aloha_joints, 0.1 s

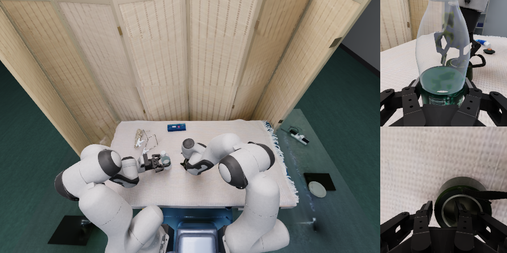R joints 8 27 21 -128 -39 160 96, 490 48 56, 19 3 -98, -97 -18 -19, 36. L joints 47 27 -21 -141 -77 112 119, 451 212 105, 35 -90 -26, -93 -36 0, 59. Camera -43 0 1138, 62 3 -79, 2 -100 -3
[0.812, 0.471, -0.365, -2.454, -1.348, 1.955, 2.073, 0.69, 0.146, 0.472, 0.365, -2.236, -0.681, 2.799, 1.681, 0.42]

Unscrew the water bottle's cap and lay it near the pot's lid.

[0.812, 0.471, -0.365, -2.454, -1.348, 1.955, 2.073, 0.23, 0.081, 0.364, 0.465, -2.266, -0.552, 2.718, 1.598, 0.42]
